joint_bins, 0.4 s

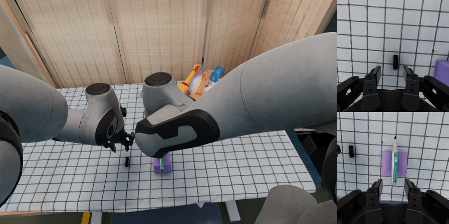R joints 60 -12 -27 -150 -5 141 -9, 354 -10 170, 0 4 -100, 2 -100 -4, 40. L joints -4 -3 -9 -152 1 151 -60, 413 155 109, 1 1 -100, 2 -100 -1, 40. Camera -49 -26 826, 66 -3 -75, -8 -100 -3

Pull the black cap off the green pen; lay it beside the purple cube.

129 129 127 128 128 129 128 120 129 129 127 128 128 129 128 121
